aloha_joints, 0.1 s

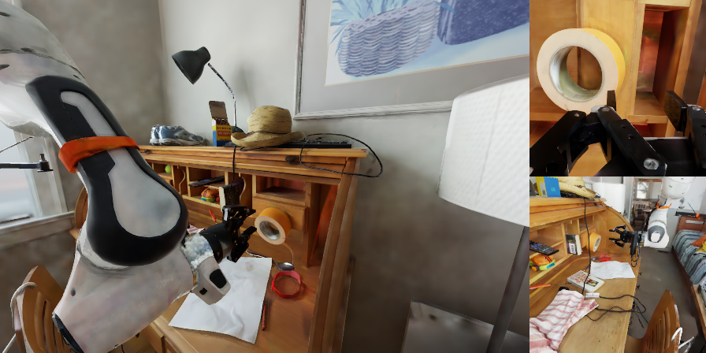R joints -6 35 -33 -125 142 97 -64, 644 -298 224, 99 11 1, -1 5 100, 50. Camera 318 -598 435, 77 61 -19, 62 -79 1
[-0.112, 0.603, -0.567, -2.178, 2.486, 1.701, -1.122, 0.57]

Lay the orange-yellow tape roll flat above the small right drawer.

[-0.140, 0.654, -0.553, -2.138, 2.486, 1.691, -1.067, 0.57]
